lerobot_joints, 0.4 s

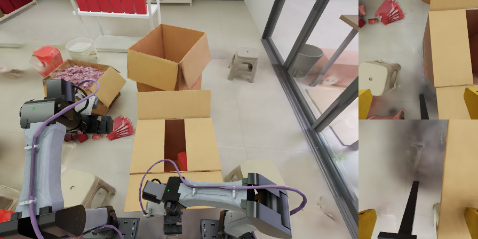R joints 75 79 47 -54 -5 -19, 45 -14 59, -8 7 -99, 100 6 -7, 93. L joints 12 76 98 -82 7 10, 277 270 315, 50 -1 -87, 0 -100 1, 93. Camera -104 -51 815, 64 2 -77, 2 -100 -1
{"right_j1.pos": 74.8, "right_j2.pos": 79.5, "right_j3.pos": 46.5, "right_j4.pos": -54.4, "right_j5.pos": -5.1, "right_j6.pos": -18.7, "right_grip.pos": 100, "left_j1.pos": 12.1, "left_j2.pos": 76.1, "left_j3.pos": 97.7, "left_j4.pos": -82.2, "left_j5.pos": 6.7, "left_j6.pos": 10.1, "left_grip.pos": 100}

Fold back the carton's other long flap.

{"right_j1.pos": 70.5, "right_j2.pos": 83.1, "right_j3.pos": 49.2, "right_j4.pos": -53.1, "right_j5.pos": 2.8, "right_j6.pos": -11.6, "right_grip.pos": 100, "left_j1.pos": 12.1, "left_j2.pos": 76.1, "left_j3.pos": 97.7, "left_j4.pos": -82.2, "left_j5.pos": 6.7, "left_j6.pos": 10.1, "left_grip.pos": 100}
